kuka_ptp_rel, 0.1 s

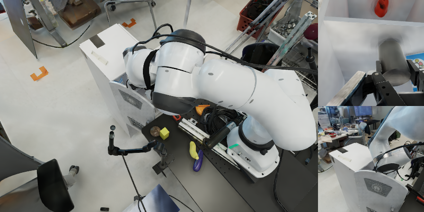R joints 53 62 -31 -104 155 161 -121, 617 180 291, 60 15 -79, -23 97 0, 43. Camera -15 457 1281, 37 -27 -89, -58 -82 0

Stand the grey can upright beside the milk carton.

PTP_REL {A1 -0.06, A2 0.00, A3 0.05, A4 0.09, A5 -0.01, A6 0.08, A7 -0.01}
GRIP(3.0)
